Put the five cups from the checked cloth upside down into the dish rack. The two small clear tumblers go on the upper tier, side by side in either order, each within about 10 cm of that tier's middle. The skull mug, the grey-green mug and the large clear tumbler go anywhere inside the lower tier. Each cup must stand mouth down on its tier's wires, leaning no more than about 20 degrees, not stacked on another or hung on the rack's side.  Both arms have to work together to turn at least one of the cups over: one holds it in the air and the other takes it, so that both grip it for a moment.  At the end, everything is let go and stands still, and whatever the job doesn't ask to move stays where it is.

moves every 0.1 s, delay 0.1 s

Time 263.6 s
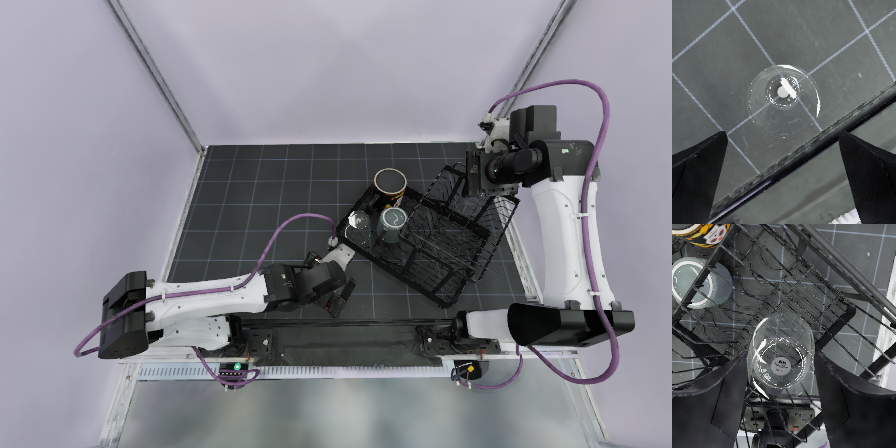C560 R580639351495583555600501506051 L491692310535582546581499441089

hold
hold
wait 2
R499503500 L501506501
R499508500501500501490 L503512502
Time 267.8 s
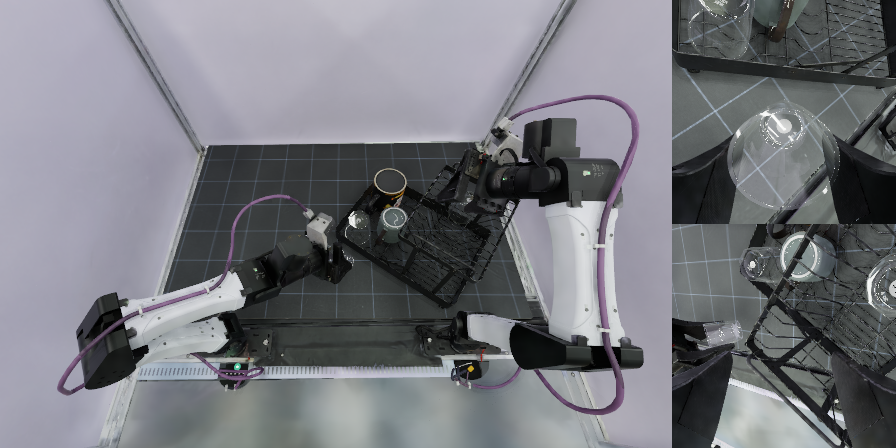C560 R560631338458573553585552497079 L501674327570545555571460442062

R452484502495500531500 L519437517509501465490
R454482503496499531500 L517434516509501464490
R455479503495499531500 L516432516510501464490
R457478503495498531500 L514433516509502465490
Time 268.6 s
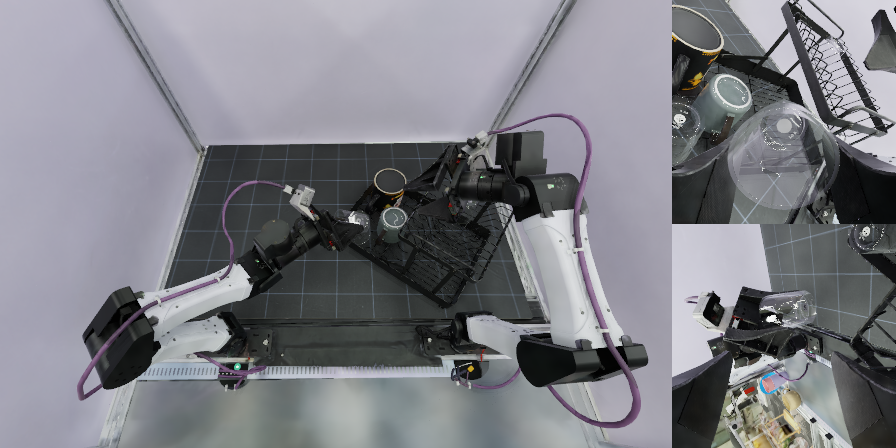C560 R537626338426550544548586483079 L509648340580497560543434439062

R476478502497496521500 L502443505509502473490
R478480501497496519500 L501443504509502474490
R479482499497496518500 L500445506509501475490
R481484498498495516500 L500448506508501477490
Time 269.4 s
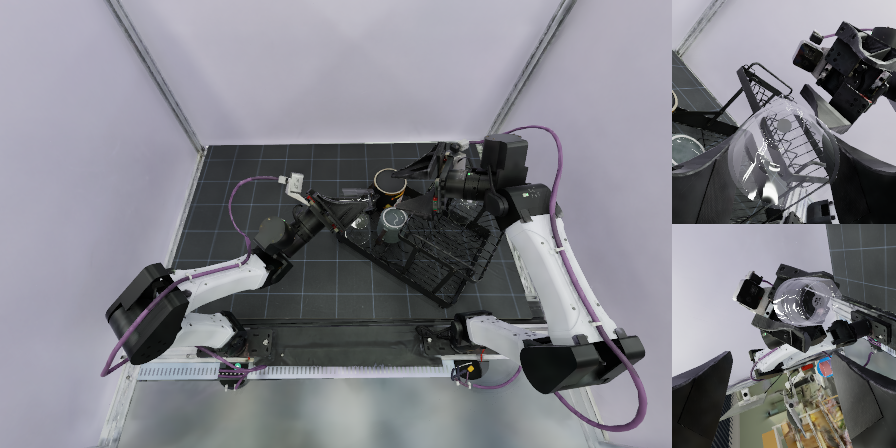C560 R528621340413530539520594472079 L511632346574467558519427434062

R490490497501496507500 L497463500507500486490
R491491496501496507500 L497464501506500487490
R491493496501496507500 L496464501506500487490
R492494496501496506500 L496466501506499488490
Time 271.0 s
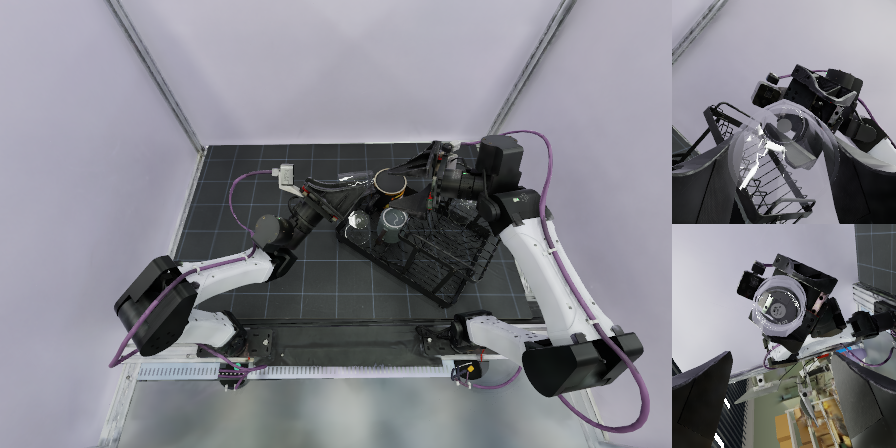C560 R525619340409521535512595473079 L510620346568451555508430429062

L502503500
L501503500
L501503500
L501503500
L501503500
L501503500
L500502501
L501502500
hold
L501502500
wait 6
R493500503
R486502506
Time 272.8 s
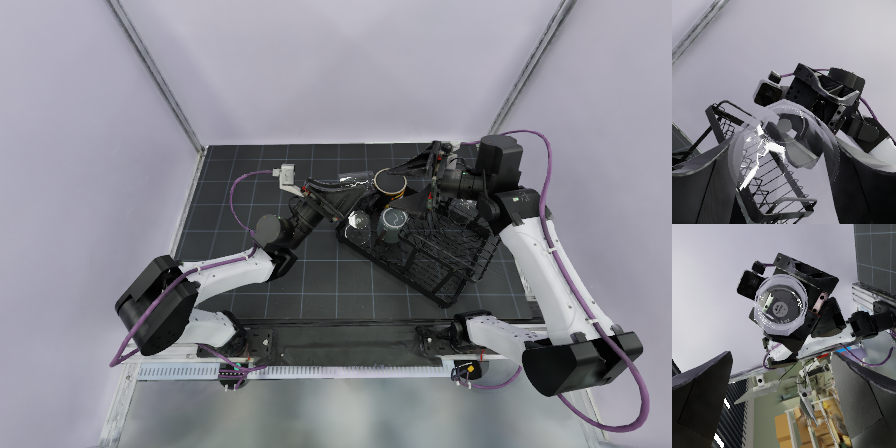C560 R525619339409522535512595473079 L511621347568452556508430429062

R478504510500501501500
R474504516500503501500
R475503519501505502500
R476505520501505502500
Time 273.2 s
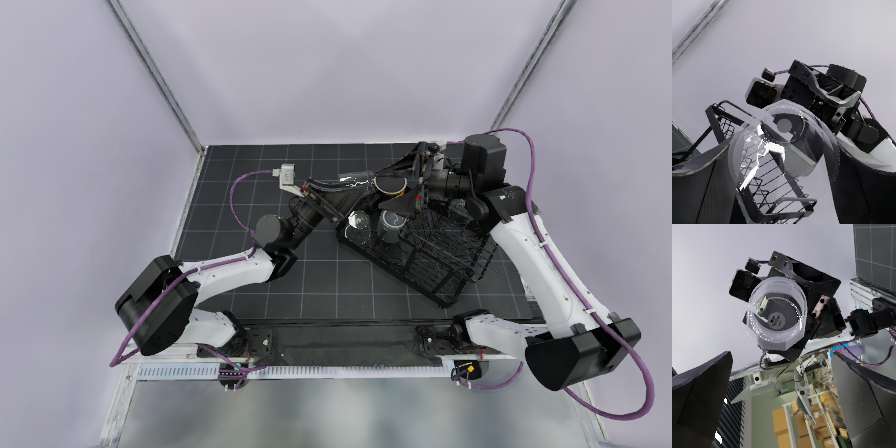C560 R518621340408523531514595473079 L511621347568452556508430429062

R482503518501505502500
R487503516501505502500
R493502512500505501500
R497500509500505502500
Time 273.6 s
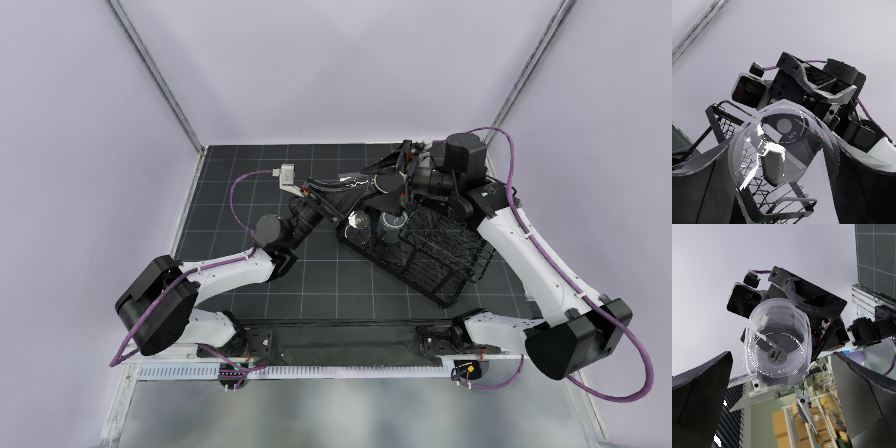C560 R512622343408523532514595473079 L511621347568452556508430429062

R499499507500504502500
R500499506500503502500
R500500505500503502500
R500500505
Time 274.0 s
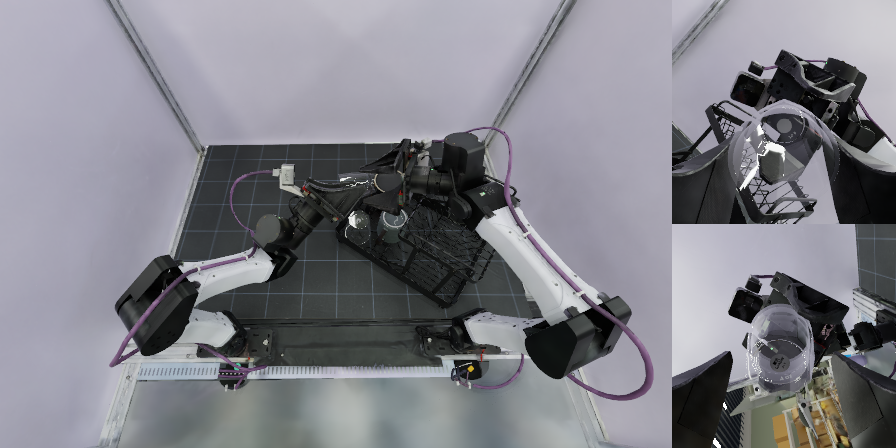C560 R512622344409522534513595473079 L511621347568452556508430429062

R500501504500502501460
R500503502499501500460
R500505501499501500460
R500503500499500500460 L501502499
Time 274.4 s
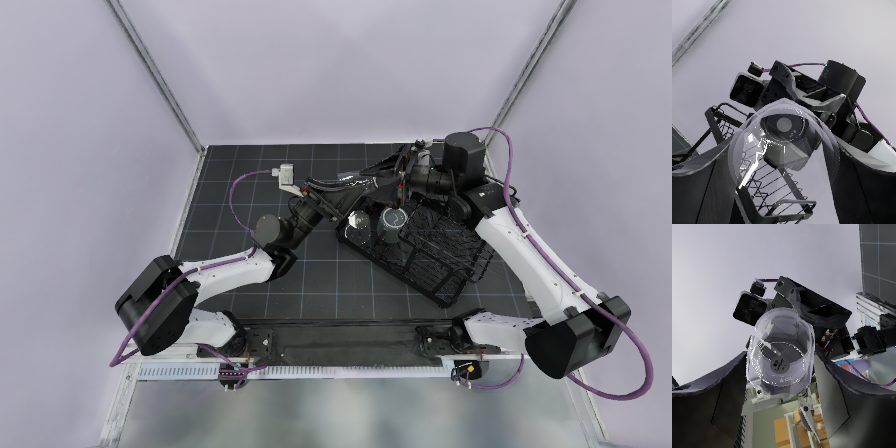C560 R512621345409521535512596474051 L510620347567451556508430429062

R500503500499500500460 L501502499
R500502499499500499460
R501502499
R501502499
R500502499 L500501500500500501524
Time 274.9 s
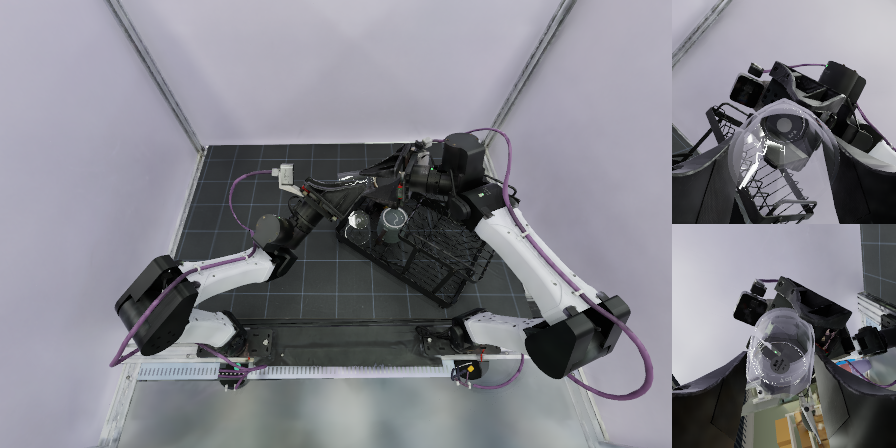C560 R511621345409521536511596473051 L510620347567451556508430429062

R500502499 L500501500500500501524
R501502499 L500501500500500501523
L500500499
hold
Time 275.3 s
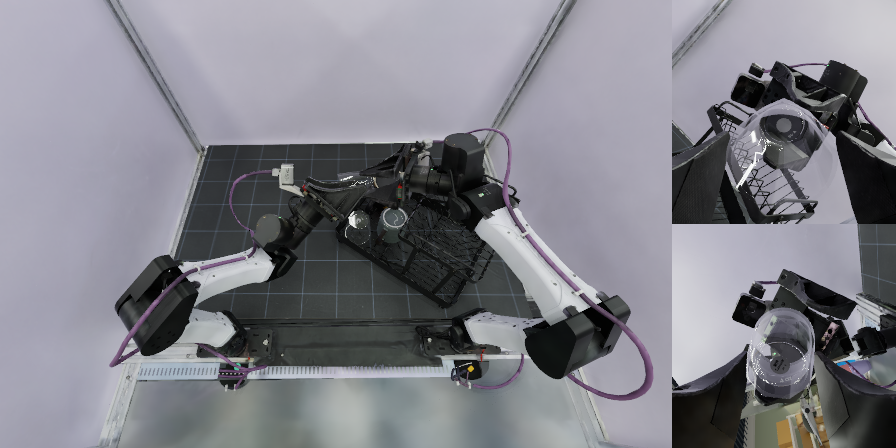C560 R512622345409522536512595472051 L510621347567452557509429430084

hold
R500498499
R508494504 L498500498
R516491508 L496501497
R516488508503499496490 L494502496
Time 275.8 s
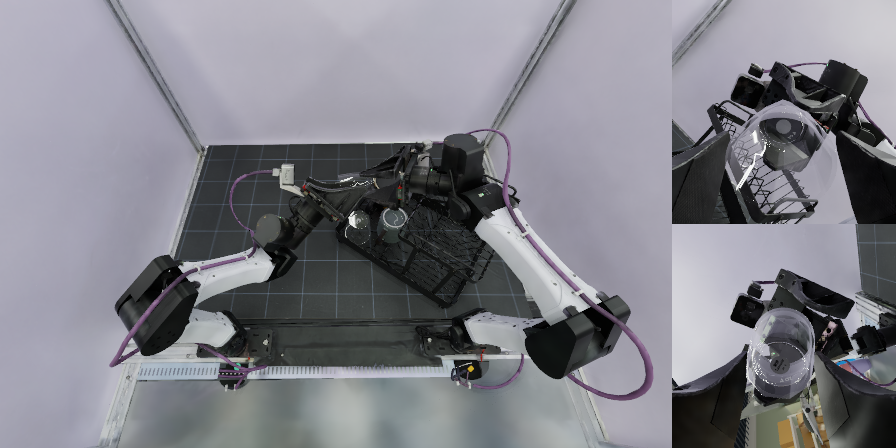C560 R512623345409523535513595470051 L511621347568453556509429430084

R514484507506500493490 L492503495
R518484502508500487490 L490504493
R527490499509501483490 L489503492
R536499498509503479490 L487503492
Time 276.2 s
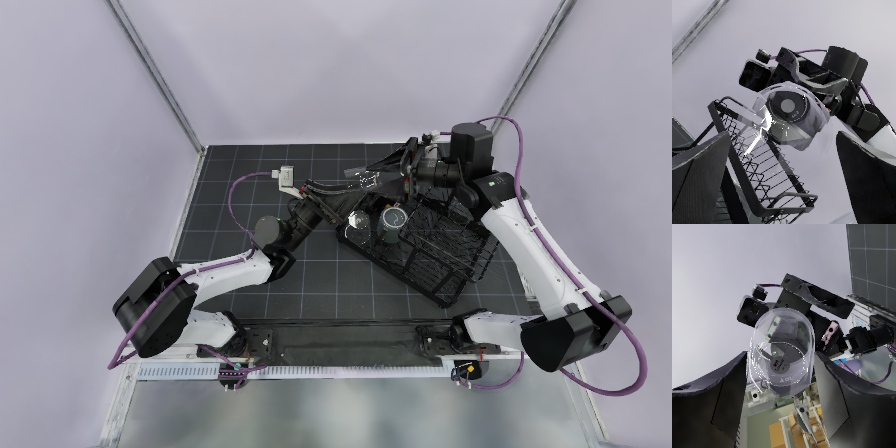C560 R516619347411527536519595474051 L510622346568453556509429430084

R540507497508503476490 L486502493
R539512492507502474490 L484502493
R539513490507501472490 L484502493
R539513487508501472490 L483503492
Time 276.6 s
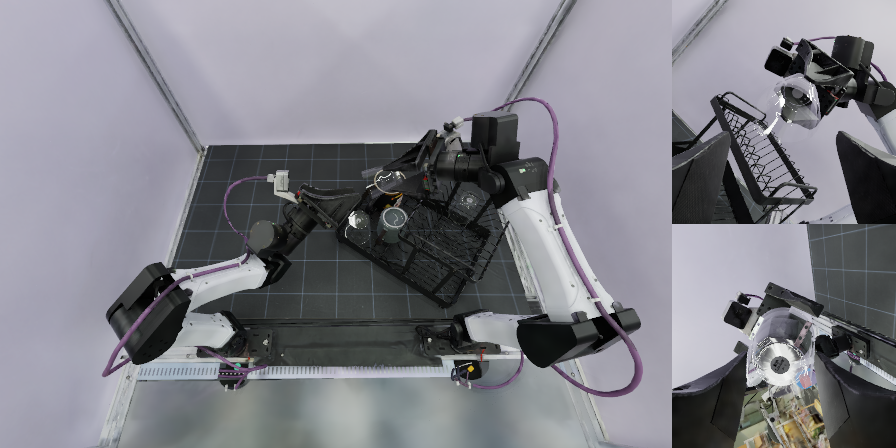C560 R526619346419541542537591482051 L507624344569454556509429430084

R539514486508500471490 L483502492
R540513485508500471490 L482502492
R540511485508499471490 L482501492
R541510485508499471490 L482501492
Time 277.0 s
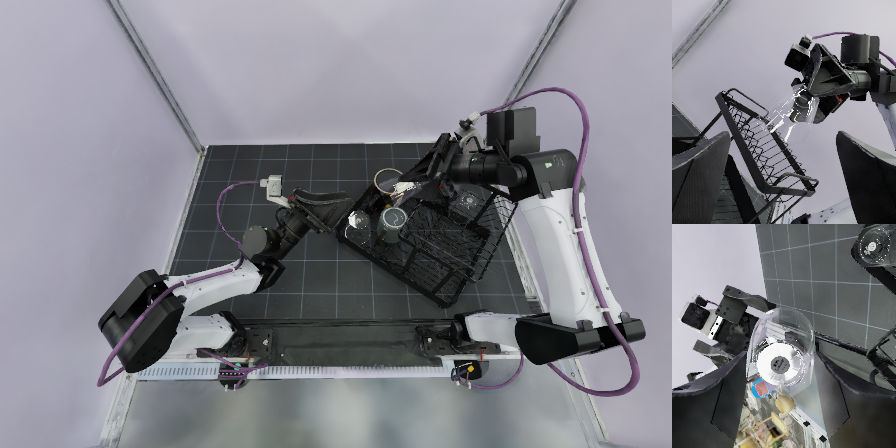C560 R536622342432557546559580488051 L503625342569454556510430430084

R542510485507499471490 L483502492
R543510486507499470490 L484502492
R544508486507499470490 L486502492
R544509487507499470490 L487502492500500497505
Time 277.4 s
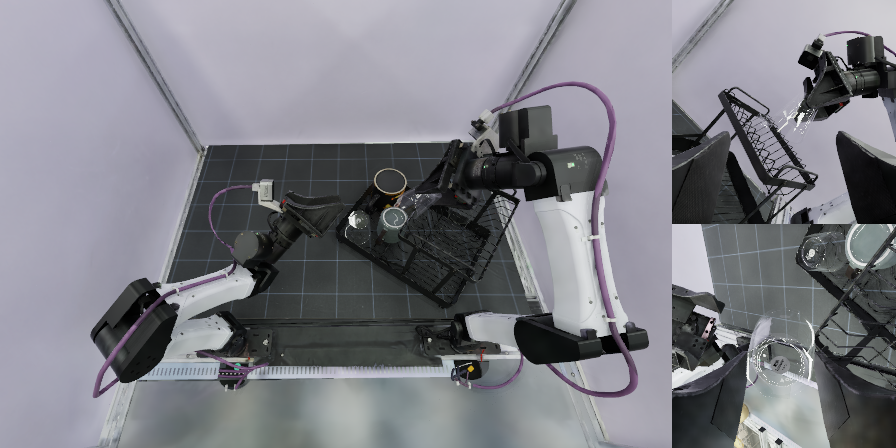C560 R546625338448570549578563494051 L499626340568454556511430429084

R545509488507499471490 L487502493500500497505
R544511489507498471490 L487503494
R543511490507498471490 L487502495
R532508493505498478490 L490501496
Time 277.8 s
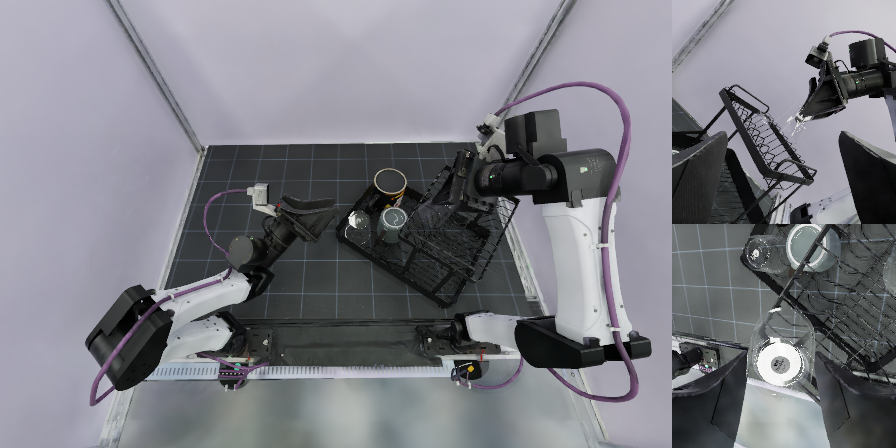C560 R557628335466579551591541499051 L496627339568453556510430429089

R527514495503498479490 L492500496
R521518498502498481490 L493500497
R519520500501498481490 L493501497
R514512503503499486490 L493501497
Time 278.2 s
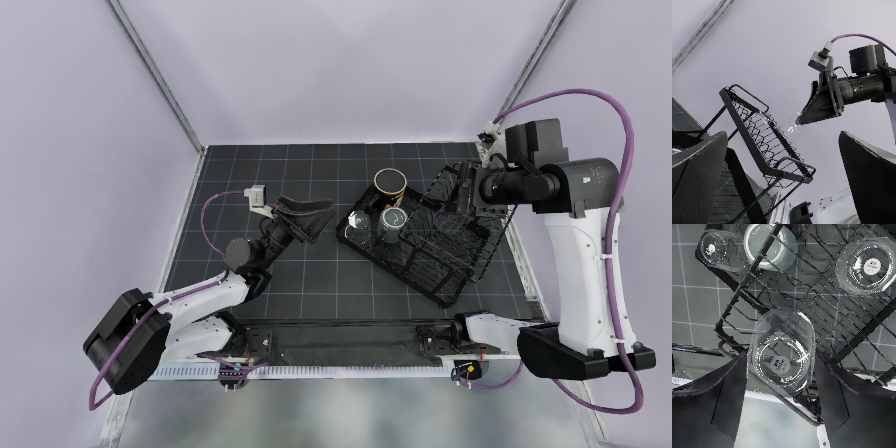C560 R563632332479583552597523502051 L495627338568453556510430429089

R511507507505499488490 L494501497
R509505508506500490490 L494501498
R507506508505499490490 L494501498
R506505508505500491490 L494501498
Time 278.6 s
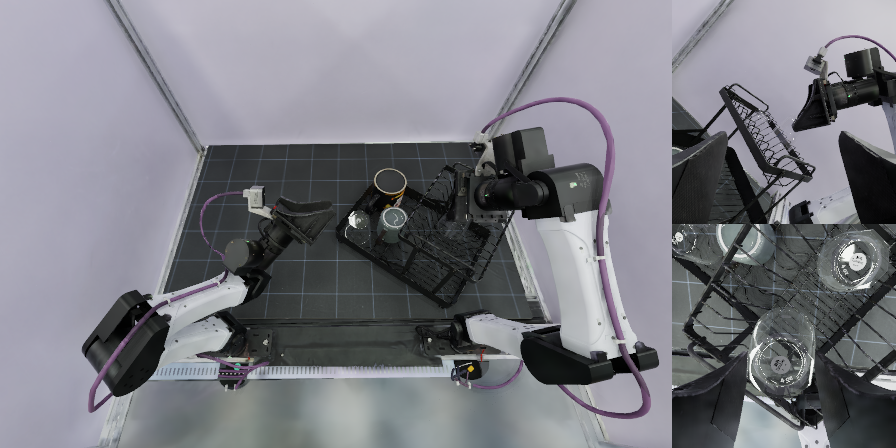C560 R566637332487585551599512504051 L494628338568453556510430429089

R506505509505500491490 L494501498
R506506508505500492490 L494501498
R505503508505500493490 L494500498
R505500507505501495490 L495500498
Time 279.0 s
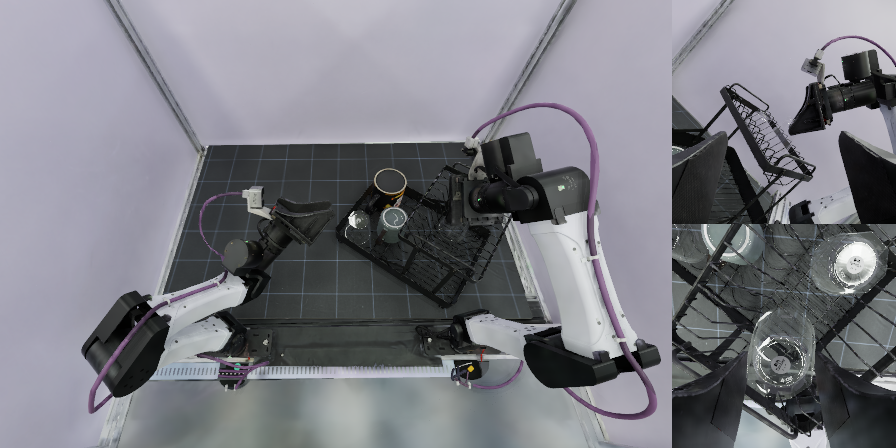C560 R567640332493586551600505506051 L494628338568453556510430429089

R504496507505501497490 L496499498
R504496507505501498490 L497498499
R503497506504501498490
R503497505504501498490
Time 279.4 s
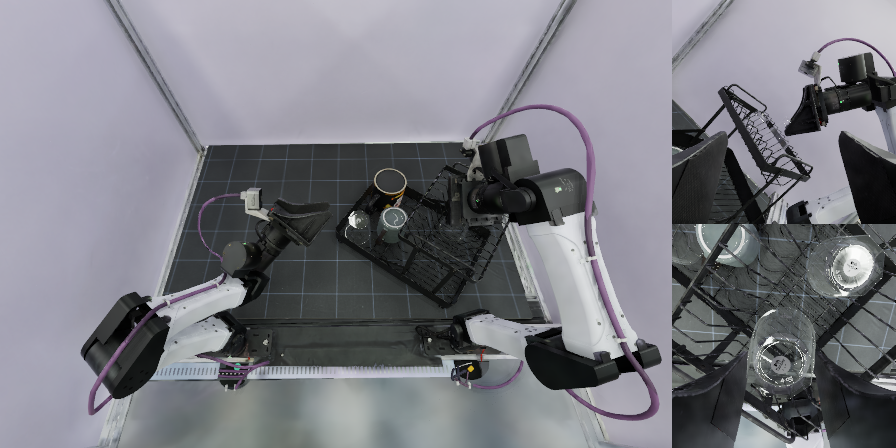C560 R567640333494585553600503506051 L493628337567452556509430429089

R503498504503501499490
R501498503
R500499502 L501502501
hold
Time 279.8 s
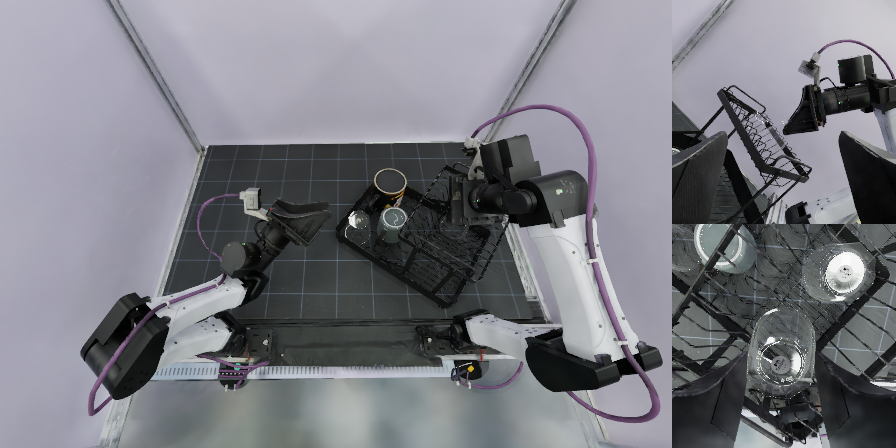C560 R567639334495583555600502506051 L492627337567451556508430429089

hold
hold
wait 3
R500507498
R500514497499499501490
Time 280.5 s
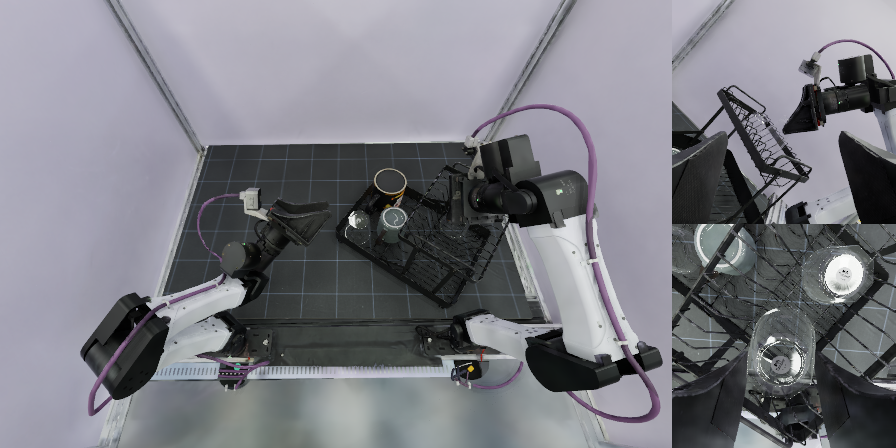C560 R567639334495583556600502506051 L492627337567451556508430429089

R500522496
R499524497
R497523500501499502490
R497522502502499503490
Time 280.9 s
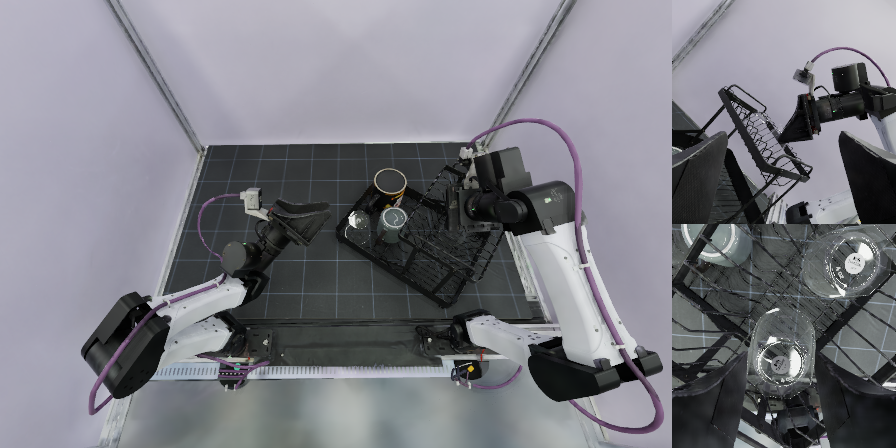C560 R568648332496585553600501506051 L493628337567452556508430429089

R496517504502499503490
R497513504502499503490
R497506504502499502490
R498505503
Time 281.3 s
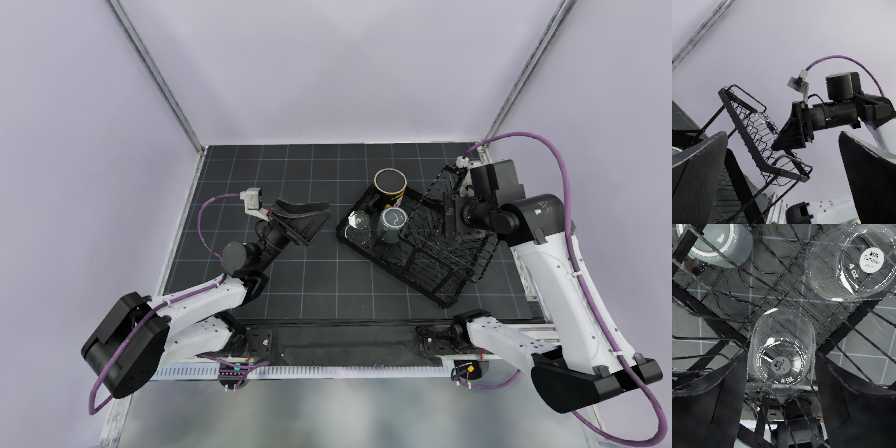C560 R567651333495583555600502507051 L493628337567452556508430429089

R499505501
R499506500
R499505500
R499505500
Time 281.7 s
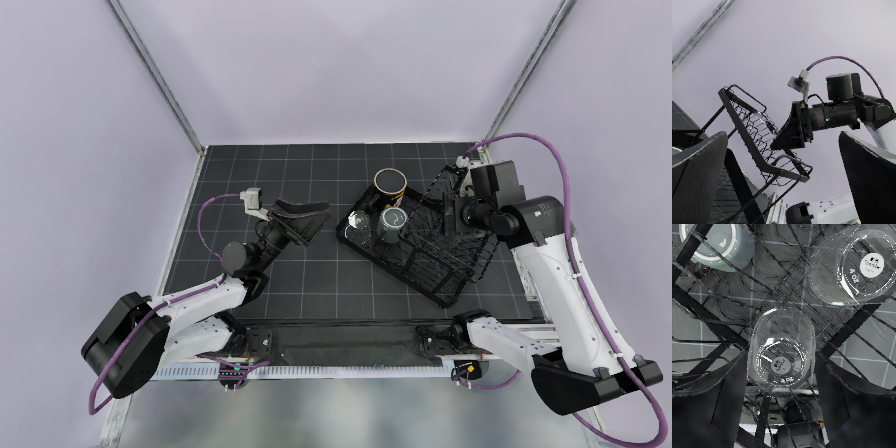C560 R567651333494582556600502507051 L493628337567452556508430429089

R499505499497500501522
R499506499497500501522
R500505499497500501521
R500503499
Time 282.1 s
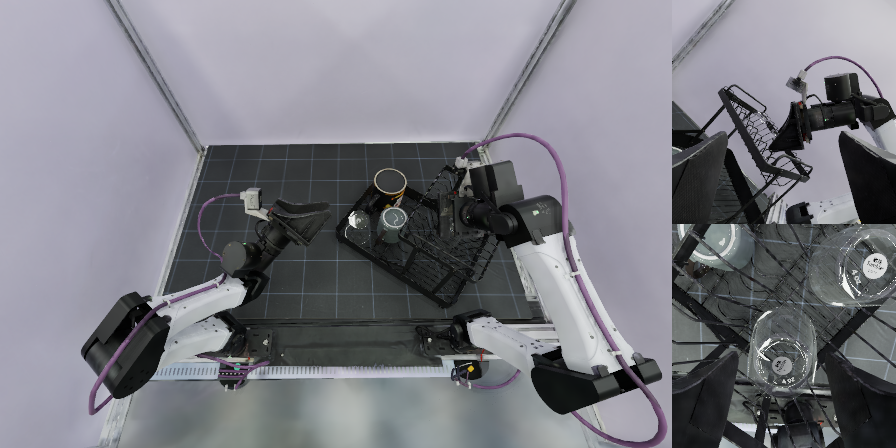C560 R567653333494584554600503508071 L493628337567452556508430429089

R500498499
R500497499
R500497499
R501489493
R502481488
R503466481503500501500
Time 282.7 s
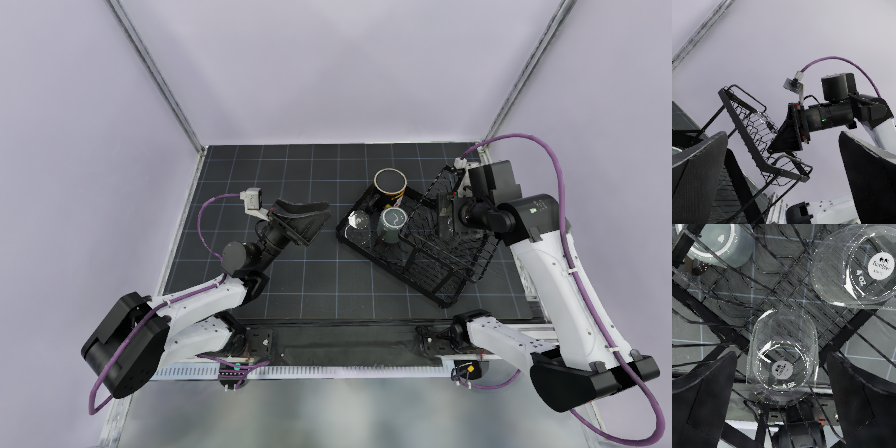C560 R567653333494584553600503507071 L493628337567452556508430429089

R503454477504501501500
R504448481507501503518
R505450486508501503518
R505460491507502503513
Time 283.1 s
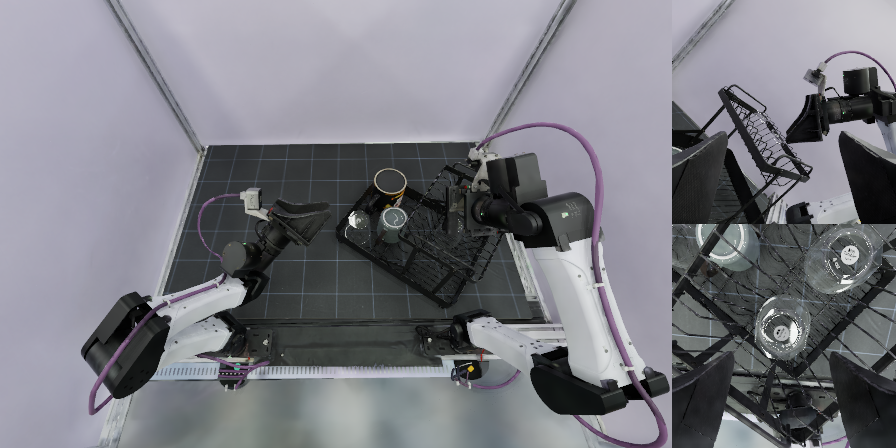C560 R568640330492580560600504508082 L493628337567452556508430429089

R504469494506502503500
R503482496503501502500
R502491496
R501496497
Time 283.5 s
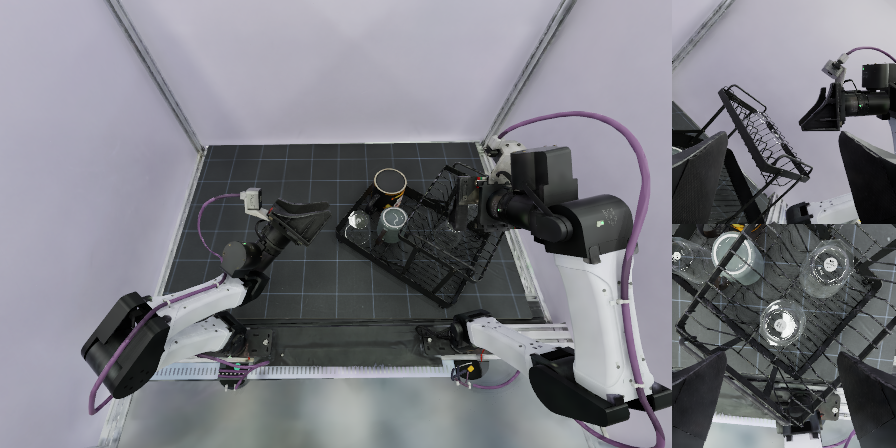C560 R569631329491575566600507506089 L493628337567452556508430429089

R500496497
R500496498
R500496498
R500496498
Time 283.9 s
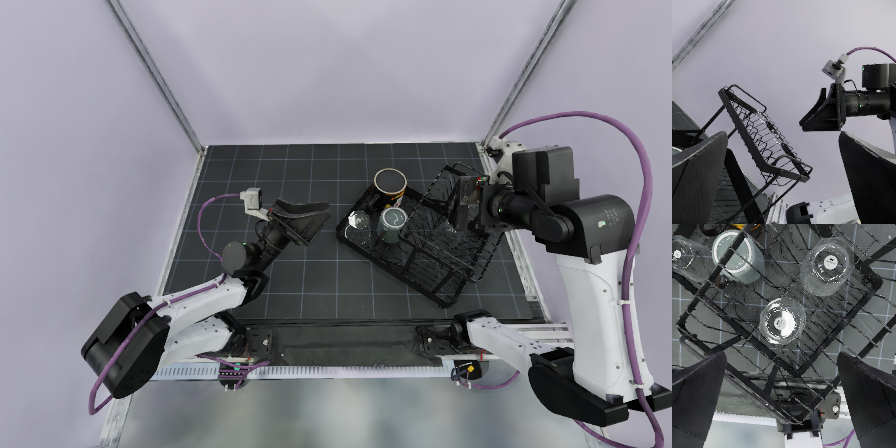C560 R569630328491575566600507506089 L493628337567452556508430429089

R500497498
hold
hold
hold
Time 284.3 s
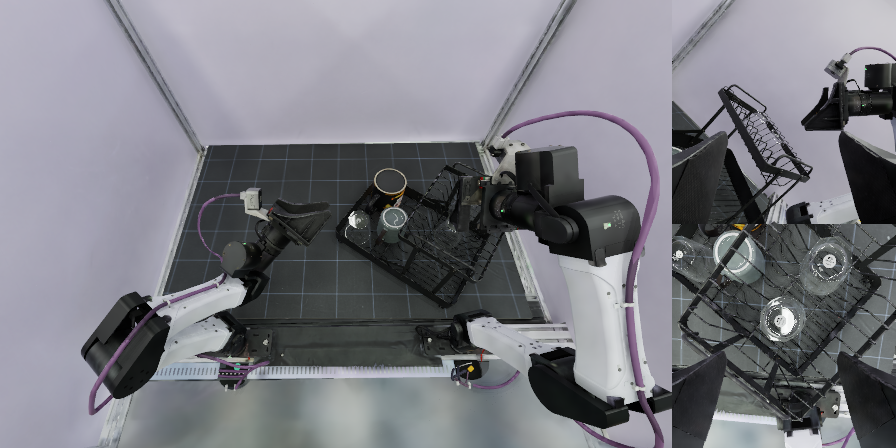C560 R569630328491575566600507506089 L493628337567452556508430429089

hold
hold
hold
hold
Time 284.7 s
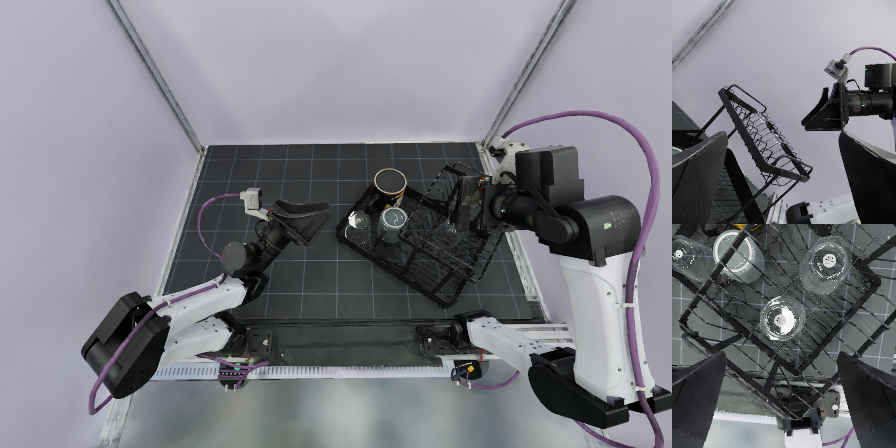C560 R569630328491575566600507506089 L493628337567452556508430429089

hold
hold
hold
hold
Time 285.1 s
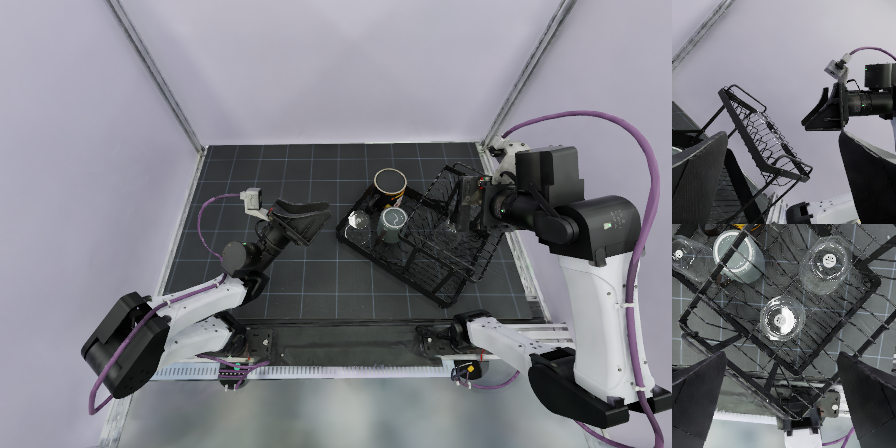C560 R569630328491575566600507506089 L493628337567452556508430429089

hold
hold
hold
hold
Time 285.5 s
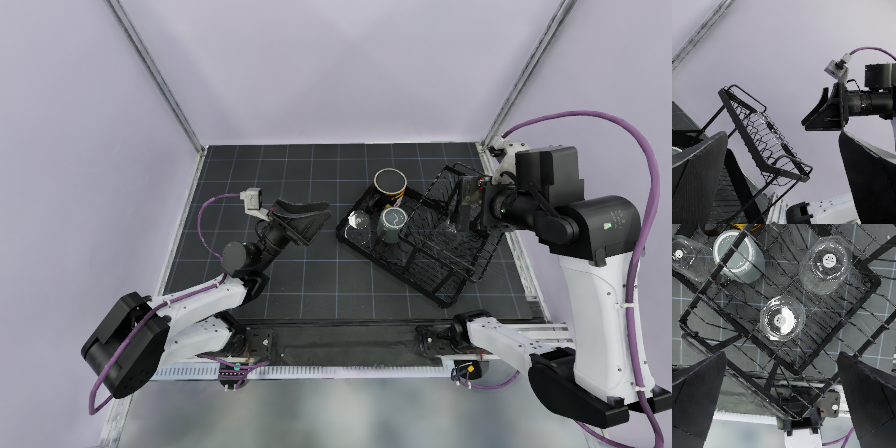C560 R569630328491575566600507506089 L493628337567452556508430429089

done
